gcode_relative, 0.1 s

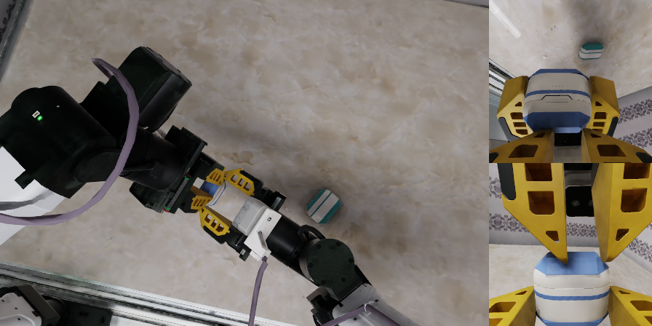R 243 60 190, 37 93 7, 90 -37 22, 44. L 242 62 232, -1 -55 -84, 91 -36 22, 14. Camera 151 -7 779, 24 6 -97, 21 -98 -1

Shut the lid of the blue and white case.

T1 G91 G1 X0.0 Y0.0 Z0.0 A0.0 B0.0 C0.0 S33.6
T2 G91 G1 X0.3 Y0.7 Z0.2 A-0.1 B0.1 C-0.1 S13.1
